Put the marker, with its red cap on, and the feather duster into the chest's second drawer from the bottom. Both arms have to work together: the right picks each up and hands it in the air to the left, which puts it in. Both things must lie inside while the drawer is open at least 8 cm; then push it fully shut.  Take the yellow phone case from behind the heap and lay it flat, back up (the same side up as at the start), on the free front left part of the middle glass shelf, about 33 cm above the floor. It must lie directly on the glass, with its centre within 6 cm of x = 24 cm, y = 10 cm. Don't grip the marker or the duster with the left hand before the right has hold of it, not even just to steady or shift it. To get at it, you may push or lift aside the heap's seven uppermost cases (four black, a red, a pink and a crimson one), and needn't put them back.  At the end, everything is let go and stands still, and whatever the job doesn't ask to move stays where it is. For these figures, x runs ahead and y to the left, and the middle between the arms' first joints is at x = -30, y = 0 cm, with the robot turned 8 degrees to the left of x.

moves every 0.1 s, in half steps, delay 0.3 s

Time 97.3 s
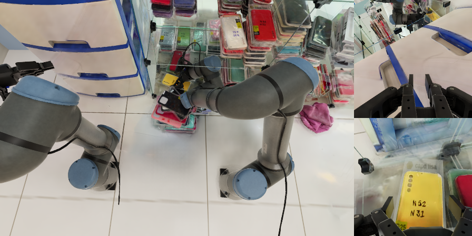C570 R492732390438577517527500596087 L380647357583526549457586528022

R498502501
hold
hold
hold
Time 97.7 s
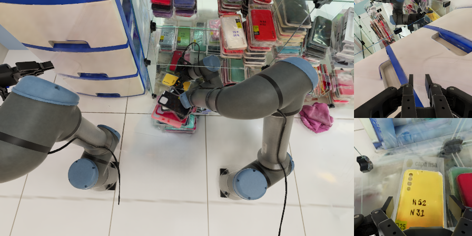C570 R492733390440578517526500596087 L380647357583526549457586528022

hold
R499498503501504502500
R497498503499510503500
R497500503498508501500
R498504501
R498504501
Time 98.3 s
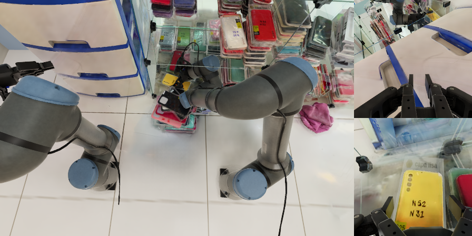C570 R492733390440578518528499596087 L380647357583526549457586528022

R500504500
R500504500
R500506500499500498500
R500506500
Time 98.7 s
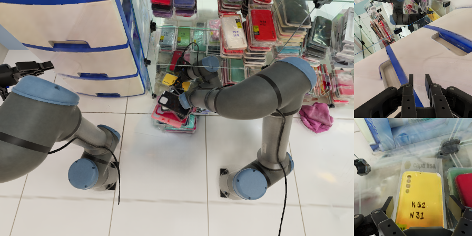C570 R492733391440578519530500595087 L380647357583526549457586528022

R500506500
R500504500499500498500
R500504500
R500504500
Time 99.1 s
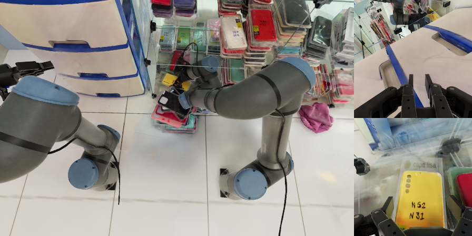C570 R492734391441578519530500595087 L380647357583526549457586528022

R500504500499500498500
R500506500
R502506499
R500506500499500498500
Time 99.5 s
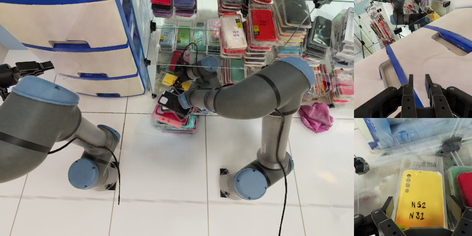C570 R492734391441579518530500595087 L380647357583526549457586528022

R500504500
R500506500
R502506499
R502506499
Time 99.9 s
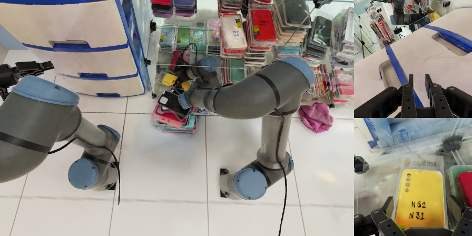C570 R492735391442579518530500595087 L380647357583526549457586528022

R500506500
R500506500
R500506500
R500504500
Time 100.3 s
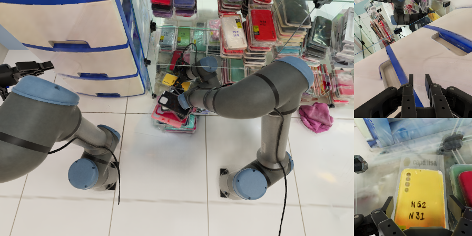C570 R492736391442579518530500595087 L380647357583526549457586528022

R500500500
hold
hold
hold
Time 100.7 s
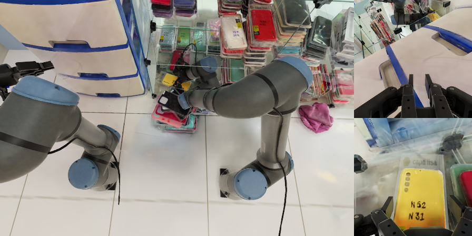C570 R492736391442579518530500595087 L380647357583526549457586528022

R500496500
R500492500
R500492500
R500492500
hold
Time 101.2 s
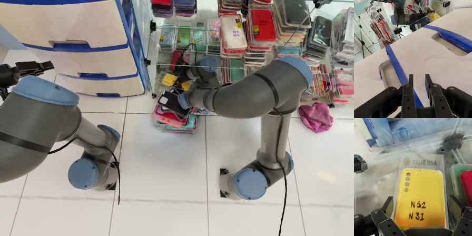C570 R492736391442580518530500595087 L380647357583526549457586528022

hold
hold
hold
R500498500500500500460
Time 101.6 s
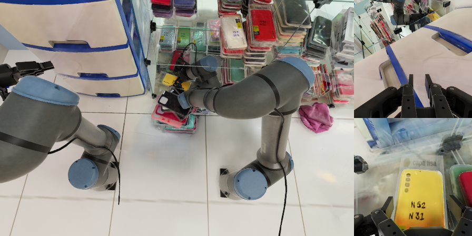C570 R492735391442580518530500595087 L380647357583526549457586528022

R500500500500500500460
R500500500500500500460
R500500500500500500460
R500500500500500500460
R500500500500500500460
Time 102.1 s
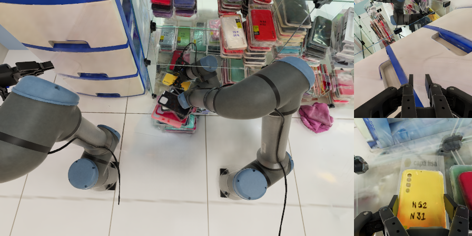C570 R492735391442580518530500595074 L380647357583526549457586528022

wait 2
R511482491495494513490
R523466482489488526490
R535448481491486534490
R537444485493490535490
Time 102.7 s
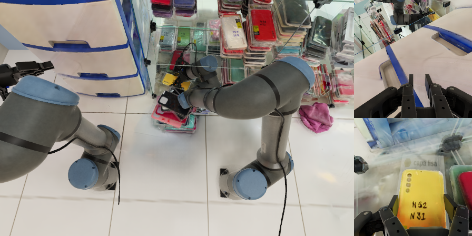C570 R492735391442579517530501596074 L380647357583526549457586528022

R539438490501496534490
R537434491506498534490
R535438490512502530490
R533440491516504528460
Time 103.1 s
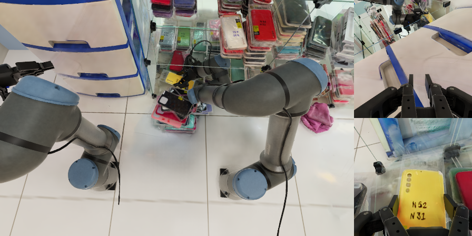C570 R496727388428569509522510597074 L380647357583526549457586528022

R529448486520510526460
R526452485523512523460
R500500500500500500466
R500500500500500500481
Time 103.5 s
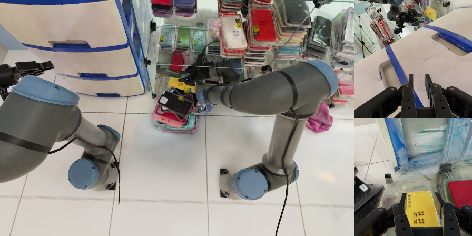C570 R504714386415550515521507597040 L380647357583526549457586528022

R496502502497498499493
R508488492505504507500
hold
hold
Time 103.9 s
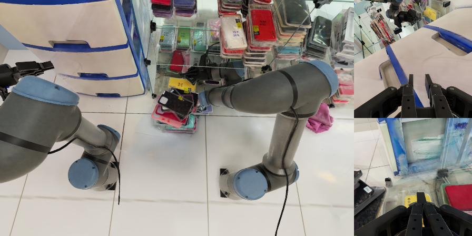C570 R505711385413545519523504597000 L380647357583526549457586528022

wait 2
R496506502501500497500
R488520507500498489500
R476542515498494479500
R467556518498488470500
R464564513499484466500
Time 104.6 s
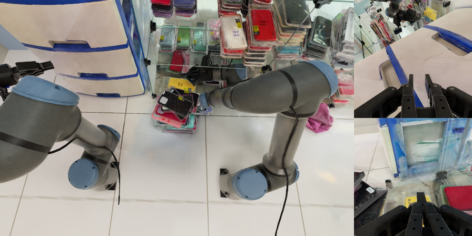C570 R505711385413545520524503597000 L380647357583526549457586528022

R467564503498480464500
R474558496496480465500
R482546493498482470500
R489530494500488480500
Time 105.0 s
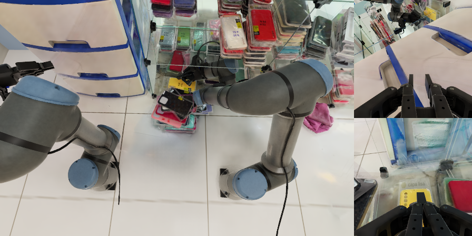C570 R499722387421560513517501599000 L380647357583526549457586528022

R494514496501494491500
hold
hold
hold
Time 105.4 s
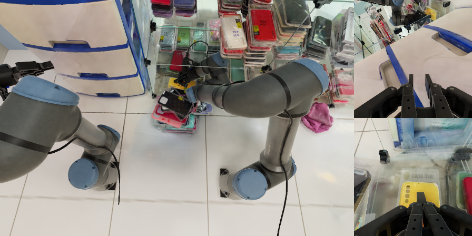C570 R496730386432573505507500600000 L380647357583526549457586528022

hold
R500500500499498498540
R501502497501498497540
R501504497500500496540
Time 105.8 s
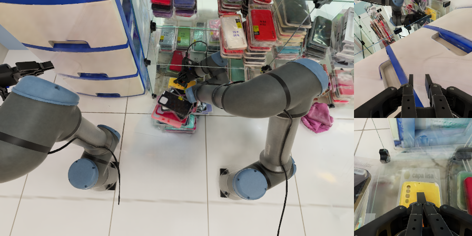C570 R496730386432573504507500600000 L380647357583526549457586528022

R503506497500502496540
R502506499498502496540
R502506499499500498540
R502506499499500498536
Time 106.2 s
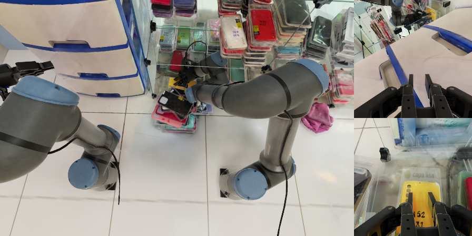C570 R496730386433574504506500600033 L380647357583526549457586528022

R502508499498500496523
R502510499498502496511
R502508499
R502506499501500497500
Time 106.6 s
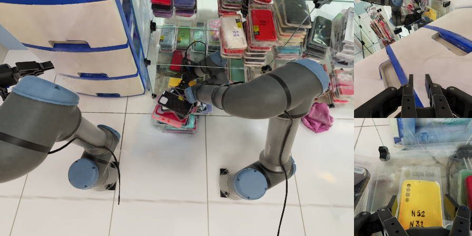C570 R497731386434575504506500600082 L380647357583526549457586528022

R502508499498500496500
R502510499
R502506499498502496500
R501504497
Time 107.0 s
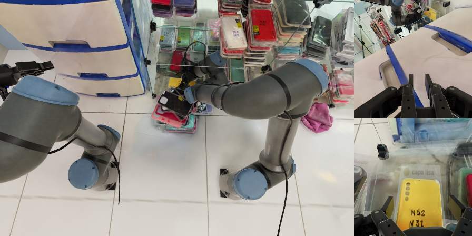C570 R497732386436577505507500600087 L380647357583526549457586528022

R501504497
hold
hold
hold
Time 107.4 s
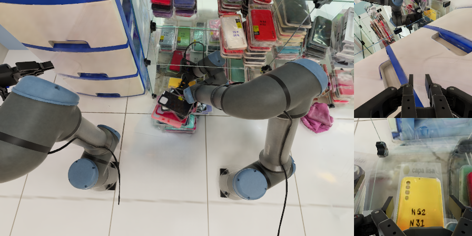C570 R497733386438578505508500600087 L380647357583526549457586528022

R502504499
R502506499
R502506499499498498500
R500504500
R501504502
R501502502
R503504501501500497500
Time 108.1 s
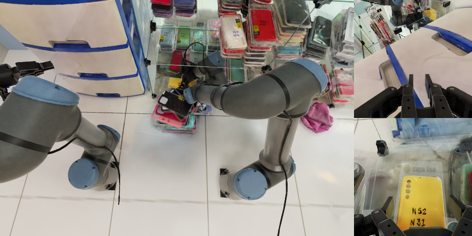C570 R497733386438578504507501600087 L380647357583526549457586528022

R501504502
R500504500
R500502500
R500502500
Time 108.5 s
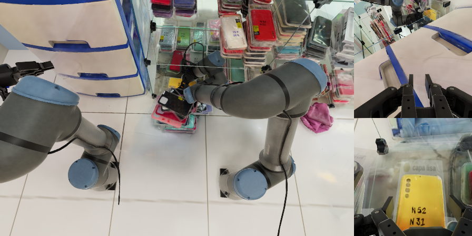C570 R498734386439579504507500600087 L380647357583526549457586528022

R500504500499500498500
R500504500
R500506500500500496500
R498504501
R498504501
R498502501
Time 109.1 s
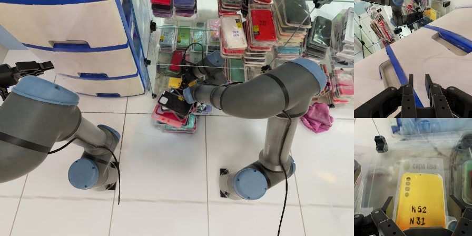C570 R498735386440580504507500600087 L380647357583526549457586528022

R498504501
hold
R500504500
hold
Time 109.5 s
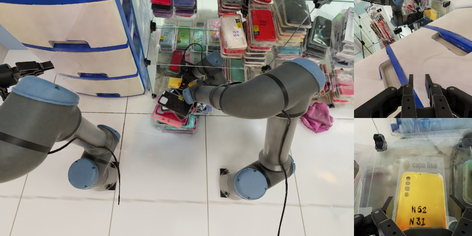C570 R498736386441580504507500600087 L380647357583526549457586528022

R500504500
R500504500
R500500500
hold
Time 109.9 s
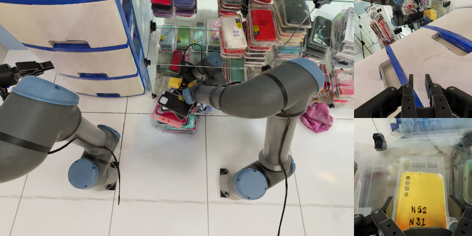C570 R498736386440580504507500600087 L380647357583526549457586528022

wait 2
R500496500
R500492500
R500492500
R499492503
R499496503
R499496503
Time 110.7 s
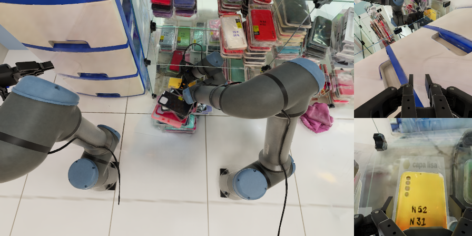C570 R498736386441580504507500600087 L380647357583526549457586528022

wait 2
R500498500500500500460
R500498500500500500460
R500498500500500500460
R500498500500500500460
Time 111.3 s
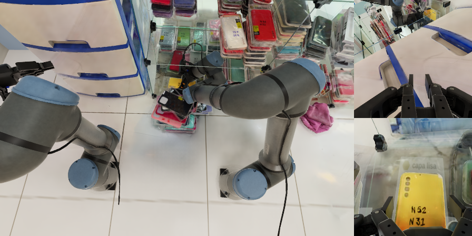C570 R498735386441580504507500600087 L380647357583526549457586528022

R500498500500500500460
R500500500500500500460
hold
hold
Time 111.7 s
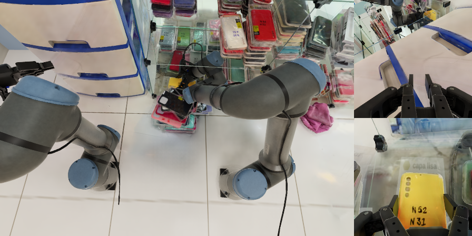C570 R498735386441580504507500600073 L380647357583526549457586528022

R489494500502504504490
R478488500502508506490
R482474499496514517490
R496464500489516524490
R507458497487514531490
R510462494490510528490
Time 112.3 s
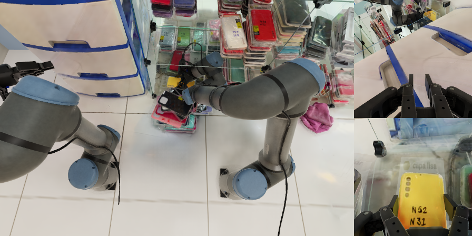C570 R496734386439579506509499600073 L380647357583526549457586528022

R513468490495506524490
R515468489498506520490
R518470490505502517490
R518468492511502515490
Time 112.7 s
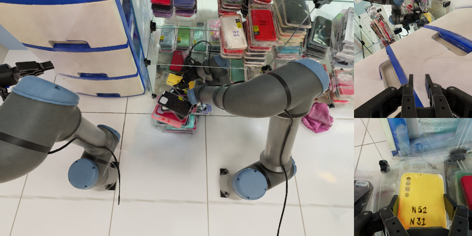C570 R496726386426567507517508598073 L380647357583526549457586528022

R518464497519498514490
R518460497523498514490
R521458498528498514490
R521458498530500514490
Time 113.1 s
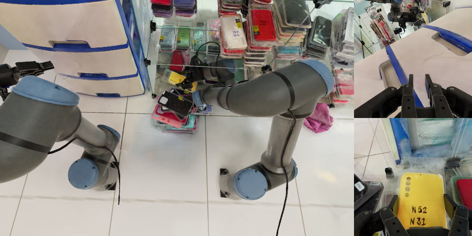C570 R499721384420559510518507598073 L380647357583526549457586528022

R522460495534502514490
R523464493536502513490
R525468487537506515490
R524468485535508516490
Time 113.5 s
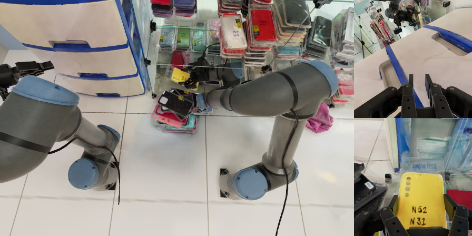C570 R502713384415549519517492598073 L380647357583526549457586528022

R526472480534512518490
R529472477531512517490
R527480476523512514490
R524482479515512511490
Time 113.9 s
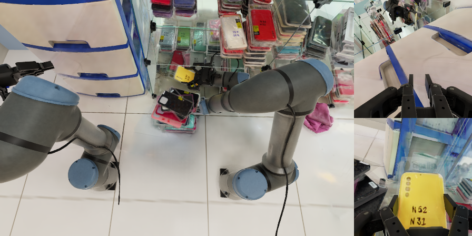C570 R507705382412533533523469592073 L380647357583526549457586528022

R522486480512512508490
R517490484509508507490
R517492484506508504490
R519490483503508503490
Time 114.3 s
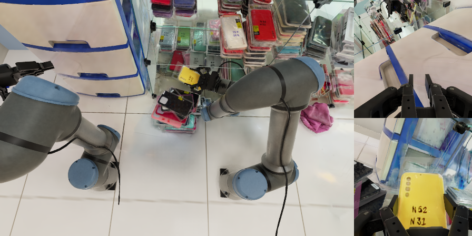C570 R512700378412519544533458585073 L380647357583526549457586528022

R525486481503512501490
R523484482503512501490
R514490487503508501490
R514490487500506500490
